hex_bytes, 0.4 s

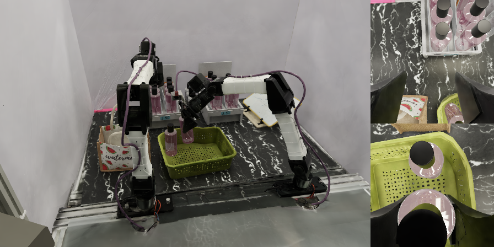R -10 628 959, -73 67 -13, -12 6 99, 51. L -163 481 1076, -13 56 82, 99 0 16, 70. Camera 776, 0 54 84, 100 0 0

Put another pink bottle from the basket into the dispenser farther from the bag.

8A28087A87F28657D0E2E800800800800800800387
